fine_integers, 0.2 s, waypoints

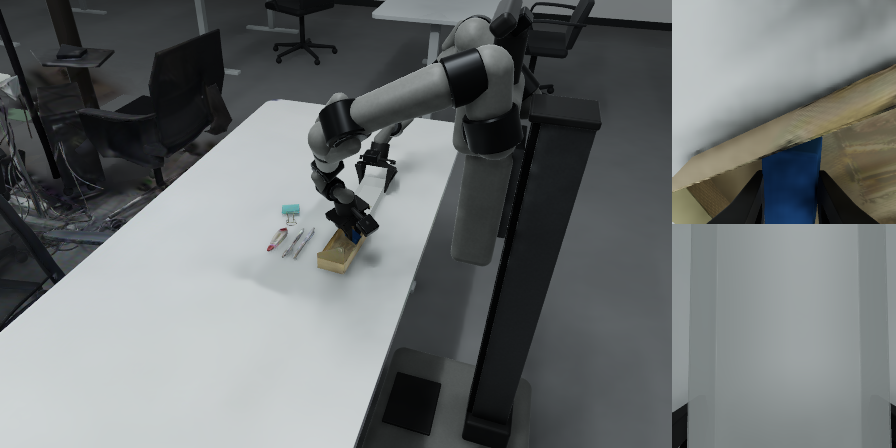R 312 -284 20, 0 50 -87, 100 -1 0, 75. L 297 -35 19, -15 -19 -97, 57 78 -24, 24. Camera -34 1058 870, 27 -77 -58, -95 -33 0
31215,-28379,1961,-19345,-19205,-5200,7458,29697,-3505,1946,-9479,-28907,3489,2449

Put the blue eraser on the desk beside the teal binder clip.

31221,-28365,1962,-19343,-19205,-5202,6805,29812,-3192,3791,-9472,-28893,3522,1469
